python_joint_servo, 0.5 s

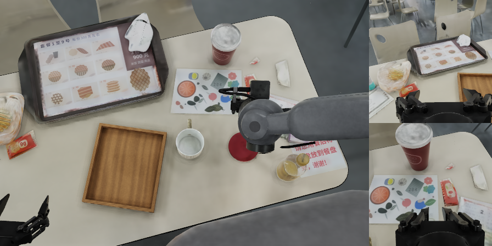R joints 19 35 -90 115 126 11 60, 456 -237 78, 49 -12 -86, -23 -97 0, 29. L joints 117 -69 -73 -137 -24 34 32, 289 330 216, 77 -22 -60, -27 -96 0, 89. Camera 111 10 1080, 30 -7 -95, -22 -98 0
right.servo_j([0.323, 0.616, -1.576, 2.009, 2.197, 0.193, 1.051])
right.gripper.move(0.029)
left.servo_j([2.050, -1.208, -1.269, -2.388, -0.414, 0.595, 0.557])
left.gripper.move(0.089)

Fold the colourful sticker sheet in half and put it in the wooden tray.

right.servo_j([0.295, 0.646, -1.573, 1.935, 2.204, 0.193, 1.010])
right.gripper.move(0.028)
